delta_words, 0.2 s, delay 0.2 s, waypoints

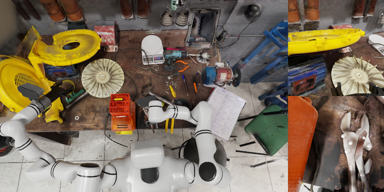R 44 1061 202, 0 100 0, 96 0 29, 52. L -410 872 366, 30 57 77, 94 -4 -34, 62. Camera 1089, -1 94 33, 100 1 0

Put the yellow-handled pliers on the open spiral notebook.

R right 54 up 42 away 6 cw 14 open 6
